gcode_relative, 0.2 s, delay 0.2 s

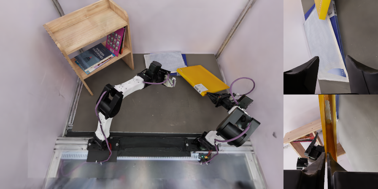R 296 -368 132, 84 44 -31, -39 10 -91, 3. L 437 -90 146, 42 -72 -55, -65 18 -74, 46. Camera -153 45 938, 48 2 -88, 1 -100 -2

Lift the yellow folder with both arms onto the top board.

T1 G91 G1 X0.6 Y0.0 Z0.2 A0.2 B0.0 C0.1 S0.0
T2 G91 G1 X-6.1 Y-28.6 Z-7.0 A-3.4 B-3.9 C-4.8 S46.2
